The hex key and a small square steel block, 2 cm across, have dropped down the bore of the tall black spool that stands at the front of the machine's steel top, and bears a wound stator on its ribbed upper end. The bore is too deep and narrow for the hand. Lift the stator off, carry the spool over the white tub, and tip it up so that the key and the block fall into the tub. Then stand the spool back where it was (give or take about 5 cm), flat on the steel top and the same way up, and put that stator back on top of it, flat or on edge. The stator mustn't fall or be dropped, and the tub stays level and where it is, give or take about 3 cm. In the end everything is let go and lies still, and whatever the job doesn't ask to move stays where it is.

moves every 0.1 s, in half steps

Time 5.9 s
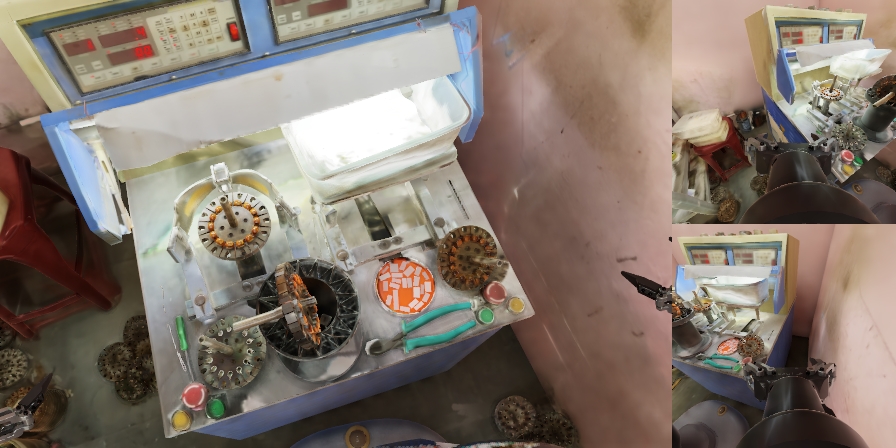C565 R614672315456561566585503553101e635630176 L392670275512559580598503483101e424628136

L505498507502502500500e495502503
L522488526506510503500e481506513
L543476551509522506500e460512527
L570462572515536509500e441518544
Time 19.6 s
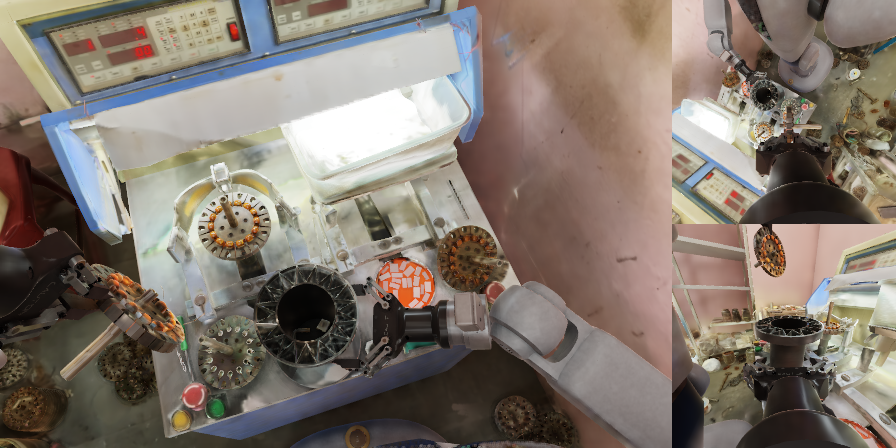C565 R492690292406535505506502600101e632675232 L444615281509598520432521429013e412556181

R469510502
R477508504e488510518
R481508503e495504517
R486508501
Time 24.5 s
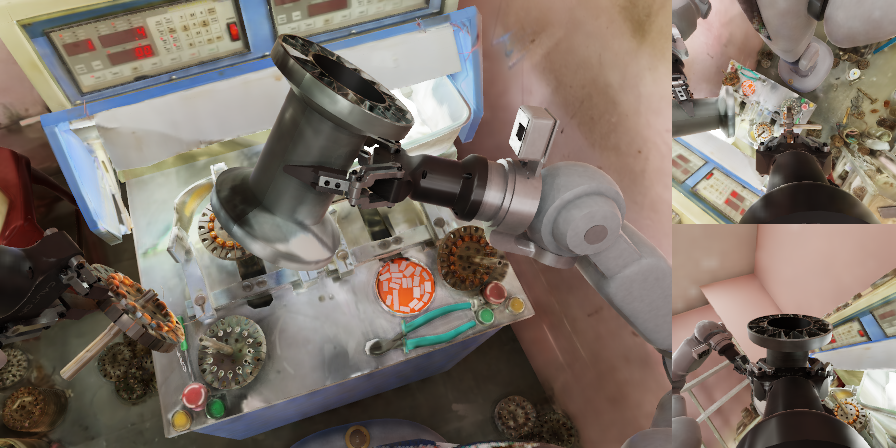C565 R485606317402489517507560580092e624668272 L444615281509598520432521429013e412556181

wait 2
R497502508491500504490
R495502513484500511490
R494508523477502516490e512496492
R493512527472502517490e512494490
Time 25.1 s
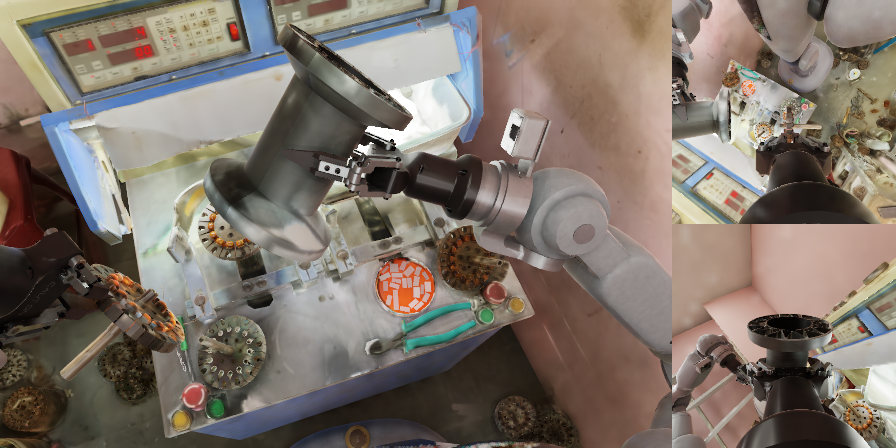C565 R485605320404482519501570571092e624669271 L444615281509598520432521429013e412556181

R493516527472500517490
R491512527472500519490
R491512527470502519490
R491510527470502519490
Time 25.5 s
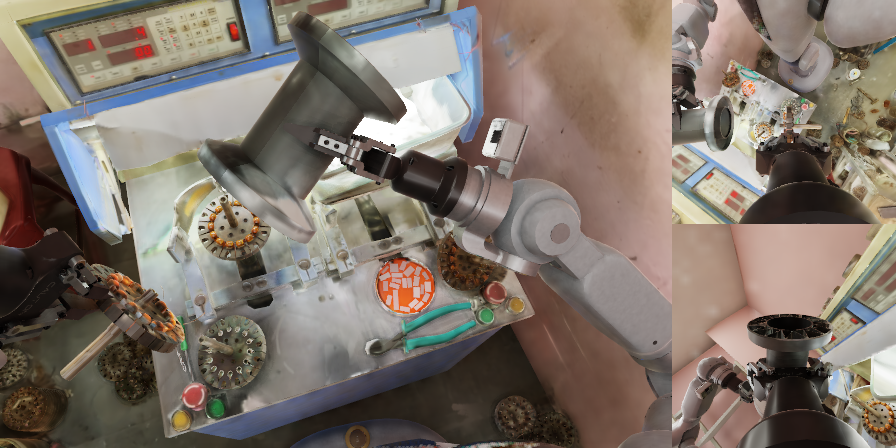C565 R483606325407472525491582556092e620674269 L444615281509598520432521429013e412556181

R491512525472500519490
R491512525472500521490
R491512525470502521490
R492510523470500519490
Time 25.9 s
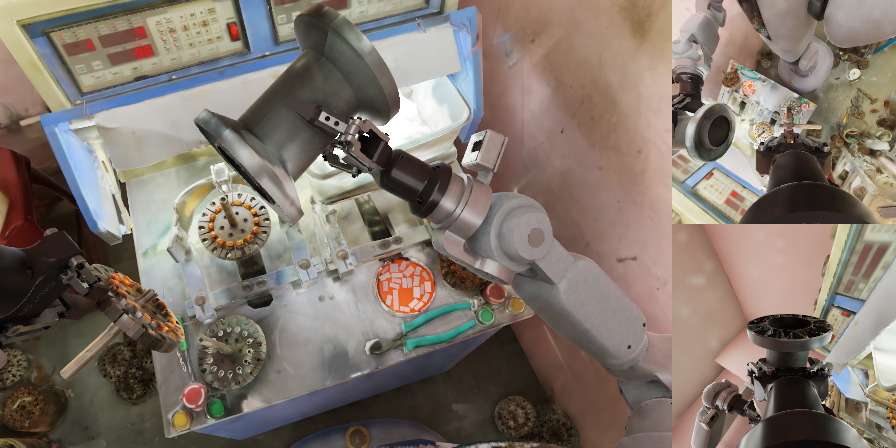C565 R482606330413464533478590538092e613681266 L444615281509598520432521429013e412556181

R490510523472500519490
R491510525472502519490
R490512523472500519490
R490510523472500521490
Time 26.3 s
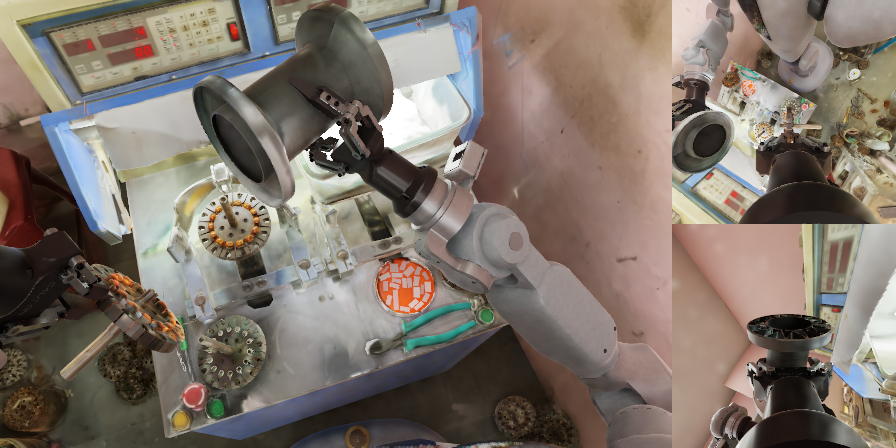C565 R481607336419459542465591521092e606687264 L444615281509598520432521429013e412556181

R490510521472500521490
R491510517472500521490
R493506507473498524490
R494504499475498526490
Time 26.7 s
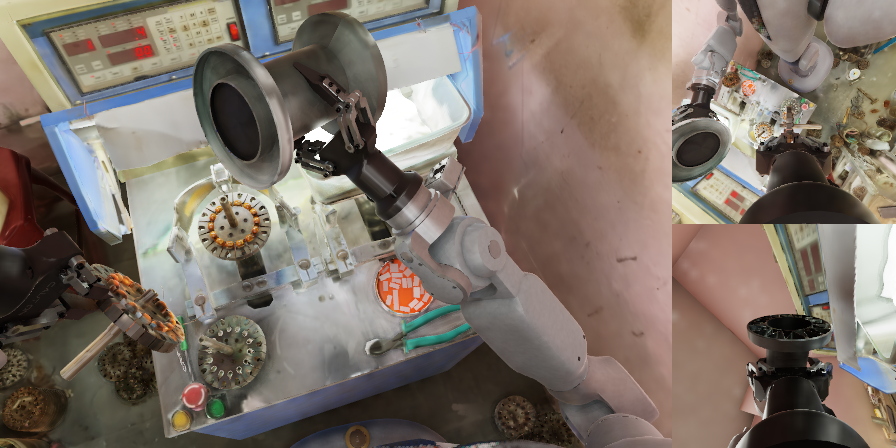C565 R480608340427456551450586503092e596693259 L444615281509598520432521429013e412556181

R497502495477498526490
R496500491477498526490
R498498491477498526490
R496498491479496527490e479510484
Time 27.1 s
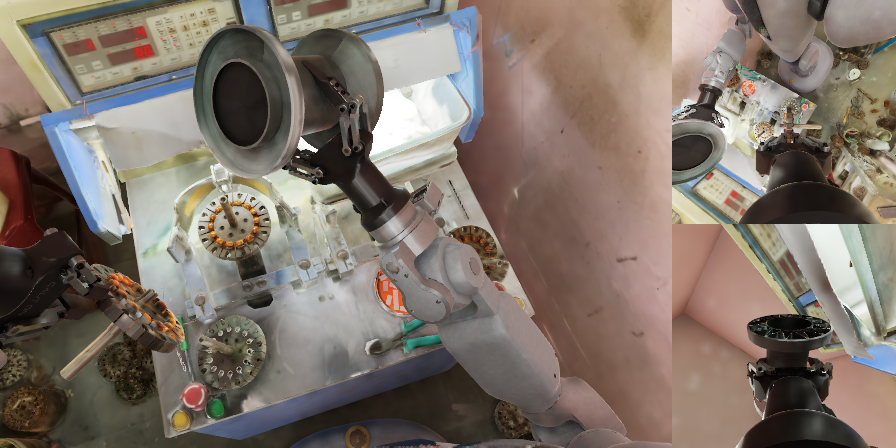C565 R481607341436452560434574488092e587698253 L444615281509598520432521429013e412556181

R496498491484498519490e496502499
R494498491490498512490
R494494489497498508490
R496496489e502500500
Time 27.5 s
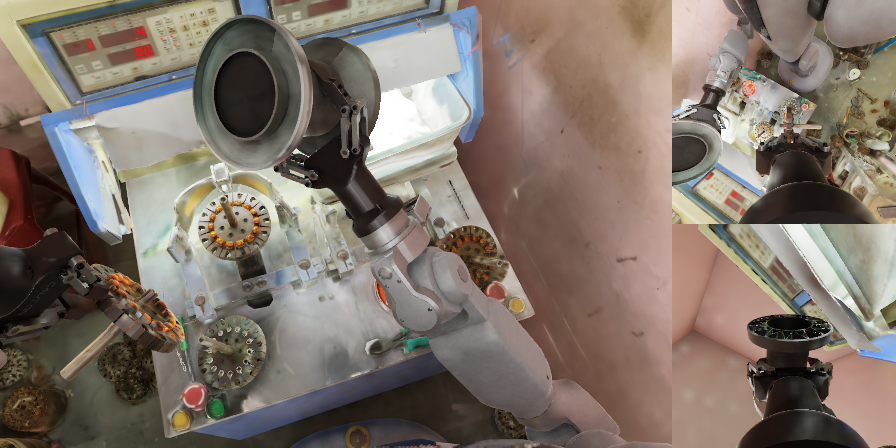C565 R481607340440452563428567483092e586699252 L444615281509598520432521429013e412556181

R499498484509498496490e529490509
R502496476518498489490
R505494471523500486490
R508496469525502486490
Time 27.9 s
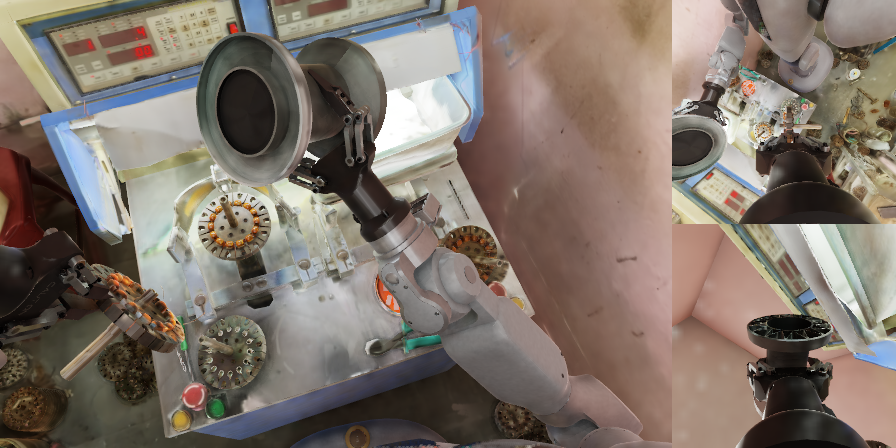C565 R482608337437449558433574492092e594696254 L444615281509598520432521429013e412556181

R510496467525502486490
R508500467525500484490
R510498469525500484490
R511498472525502484490
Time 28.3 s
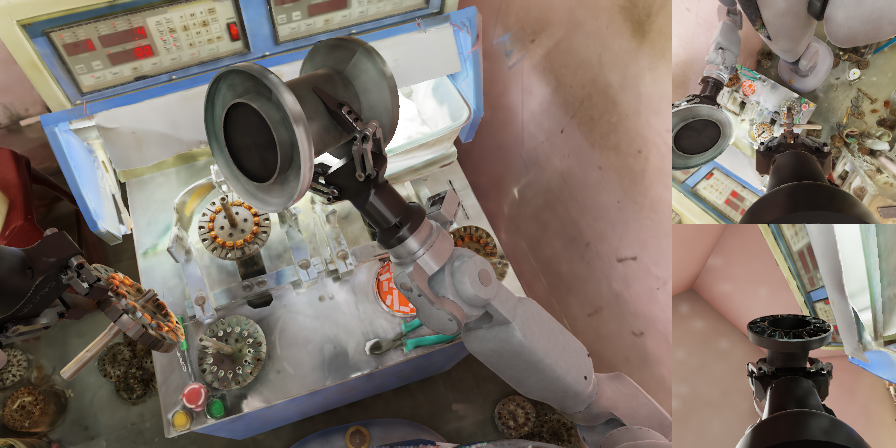C565 R484608332432447550442581507092e604692254 L444615281509598520432521429013e412556181

R510498469525502486490
R510498469525500486490
R510500469525500484490
R509498473523502486490
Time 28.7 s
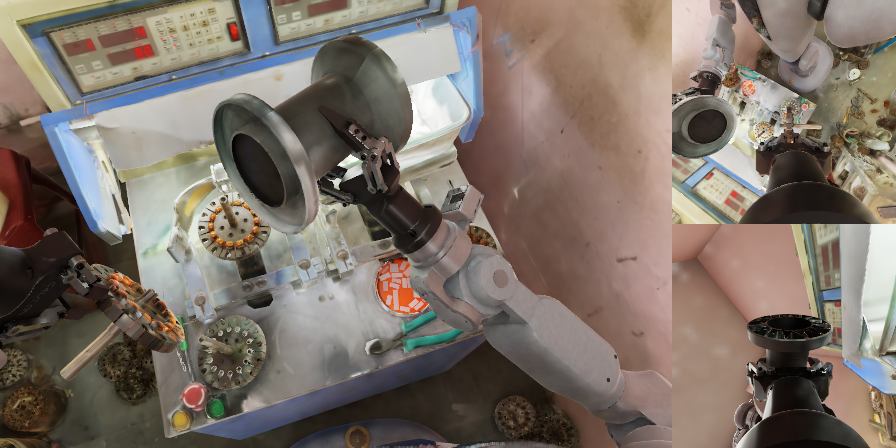C565 R487608327427446542451584523092e612688254 L444615281509598520432521429013e412556181

R506498479514500492490
R504500480511500494490
R504502480514500492490
R503500482512500492490
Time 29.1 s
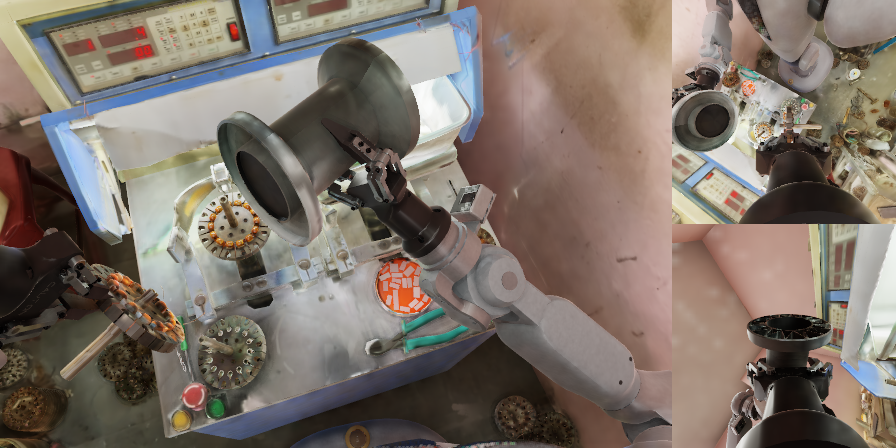C565 R488608325425447538456584531092e616685254 L444615281509598520432521429013e412556181

R503500484509500494490
R501500486507498495490
R500502488507498495490
R502500488509500494490
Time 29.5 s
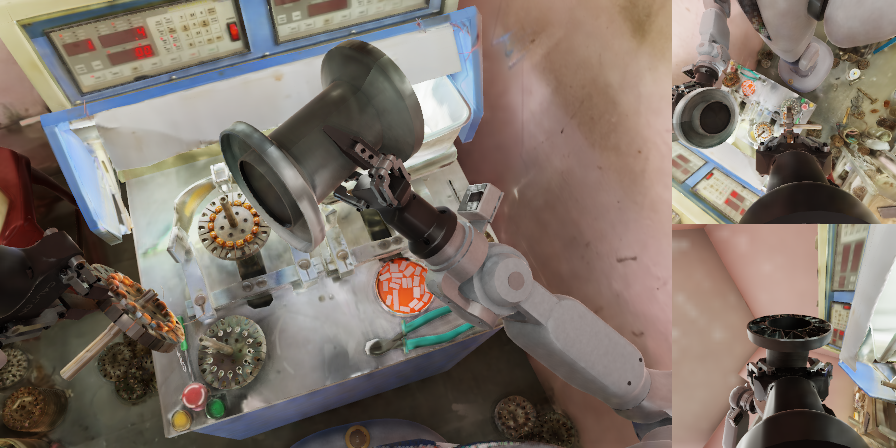C565 R489608323423448536459584535092e619683254 L444615281509598520432521429013e412556181

R503500486511500494490
R502498488507500497490
R499500492
R497500493
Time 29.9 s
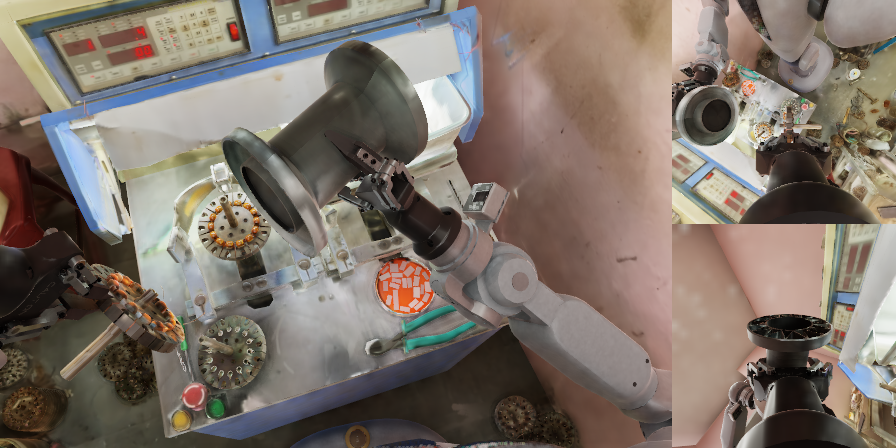C565 R490607322422447534461583539092e620682254 L444615281509598520432521429013e412556181

R497502495
R499502496
R499502496
R499502496
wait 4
R498500498e500500500
R497502493507500497490e500500498
R497504485511502494490e503500496
R499508484516504493490e504500491
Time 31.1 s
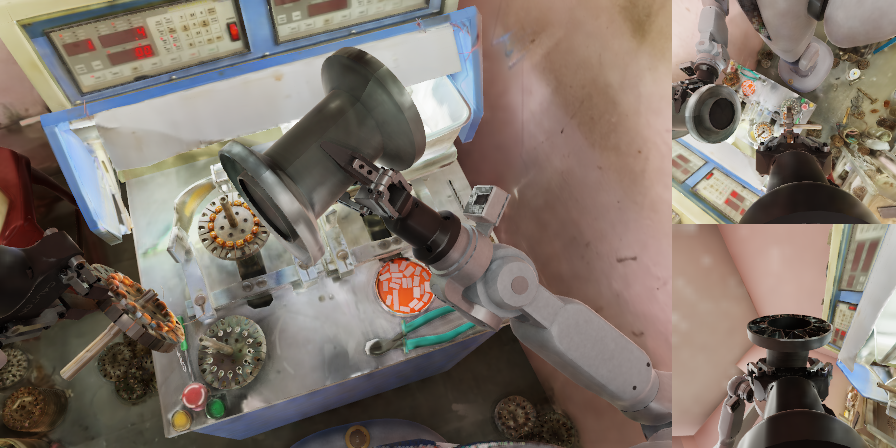C565 R489608319421448532464582544092e621682253 L444615281509598520432521429013e412556181

R497510475520504491490e504500489
R494514468525502488490e505500487
R492520464529502487490e507500485
R491528462532504483490e507500483
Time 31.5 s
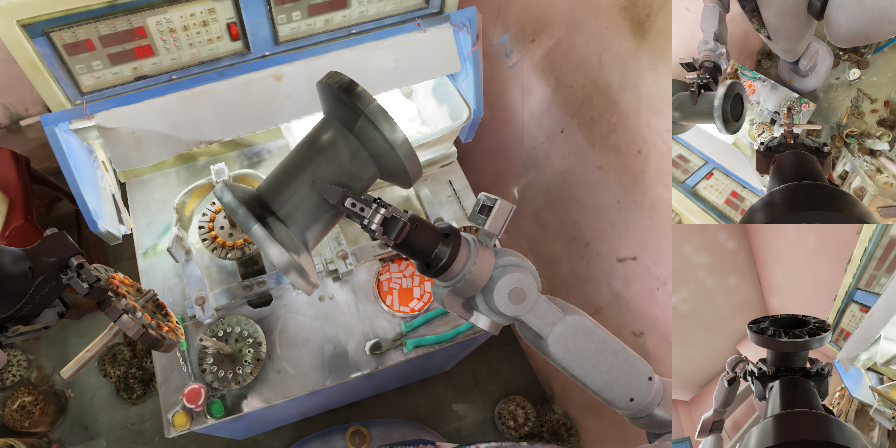C565 R487612312416450522472574561092e622682250 L444615281509598520432521429013e412556181

R485540459532504480490e508500479
R484546454535504478490e508498479
R484554454535502476490e510498479
R482564454535500474490e510498477
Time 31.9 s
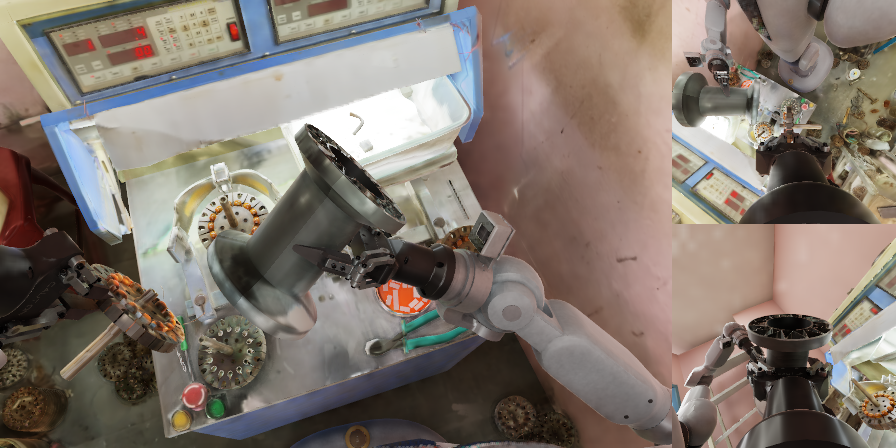C565 R483623302409461512485559579092e624682246 L444615281509598520432521429013e412556181

R483574458534500472490e508498477
R485584461532500469490e511496476
R490590466532500467490e511496476
R493594470531500467490e511496476
